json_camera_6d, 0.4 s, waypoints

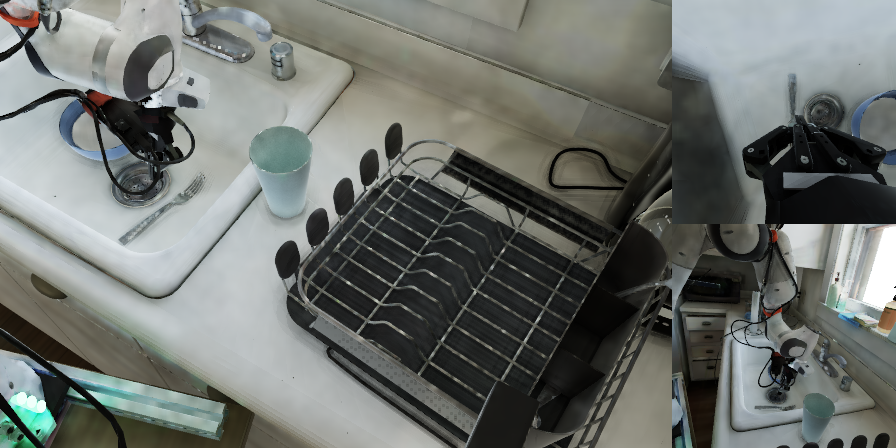R -323 -92 1071, -19 70 69, -71 -58 39, 4. Camera 756, 0 -56 -83
{"arm": {"position": [-0.323, -0.092, 1.071], "rotation": [-0.674, 0.423, -0.606, -0.715, -0.581, 0.390], "gripper": 0.004}}

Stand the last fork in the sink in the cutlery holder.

{"arm": {"position": [-0.318, -0.050, 1.142], "rotation": [-0.672, 0.427, -0.605, -0.718, -0.576, 0.391], "gripper": 0.030}}
